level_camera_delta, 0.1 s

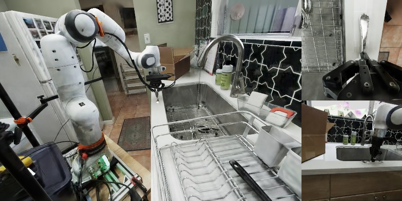R -5 404 916, -2 100 1, -100 -2 2, 6. Camera 682, -6 44 90, 99 13 0

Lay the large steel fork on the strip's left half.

R497505491498497498495
